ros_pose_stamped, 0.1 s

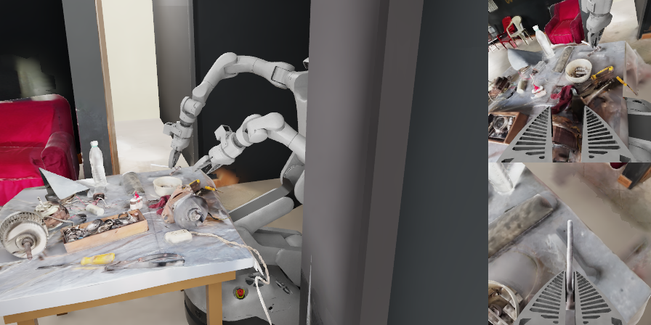R 321 -330 54, 27 -25 -93, -65 -76 2, 13. L 267 108 182, 47 -61 -64, -88 -35 -31, 56. Base. Camera 604 1684 800, -29 -89 -34, -95 31 0
right_pose: {position: {x: 0.3209, y: -0.3296, z: 0.0541}, orientation: {x: 0.922, y: -0.339, z: 0.174, w: 0.073}}
right_gripper: {position: 0.0133}
left_pose: {position: {x: 0.2672, y: 0.1082, z: 0.1823}, orientation: {x: 0.711, y: -0.562, z: 0.410, w: 0.103}}
left_gripper: {position: 0.0555}
base: {forward: 0.0000, left: 0.0000, turn_left: 0.000}

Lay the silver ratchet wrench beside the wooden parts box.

right_pose: {position: {x: 0.3207, y: -0.3285, z: 0.0716}, orientation: {x: 0.941, y: -0.274, z: 0.186, w: 0.067}}
right_gripper: {position: 0.0000}
left_pose: {position: {x: 0.2668, y: 0.1079, z: 0.1820}, orientation: {x: 0.712, y: -0.561, z: 0.410, w: 0.105}}
left_gripper: {position: 0.0559}
base: {forward: -0.0002, left: -0.0002, turn_left: 0.000}
